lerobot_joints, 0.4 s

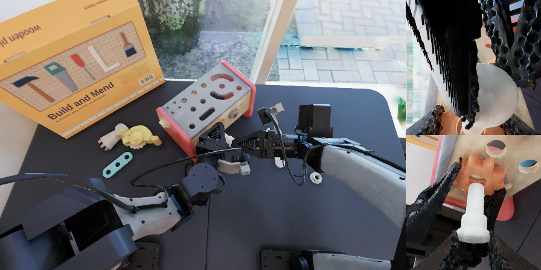R joints 1 94 41 -10 -76 9, 284 -60 120, 10 97 -22, 30 -24 -92, 25. L joints -51 100 24 65 -36 79, 320 -13 116, 95 -26 -17, -18 -4 -98, 47. Camera 97 5 614, 39 5 -92, 5 -100 -3
{"right_j1.pos": 1.4, "right_j2.pos": 94.1, "right_j3.pos": 41.1, "right_j4.pos": -9.6, "right_j5.pos": -76.0, "right_j6.pos": 9.3, "right_grip.pos": 27, "left_j1.pos": -51.5, "left_j2.pos": 100.1, "left_j3.pos": 23.8, "left_j4.pos": 65.1, "left_j5.pos": -35.7, "left_j6.pos": 79.2, "left_grip.pos": 50}

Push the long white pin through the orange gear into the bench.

{"right_j1.pos": 1.7, "right_j2.pos": 93.4, "right_j3.pos": 40.0, "right_j4.pos": -6.9, "right_j5.pos": -76.0, "right_j6.pos": 12.0, "right_grip.pos": 0, "left_j1.pos": -50.5, "left_j2.pos": 99.7, "left_j3.pos": 22.5, "left_j4.pos": 66.3, "left_j5.pos": -34.3, "left_j6.pos": 79.1, "left_grip.pos": 3}
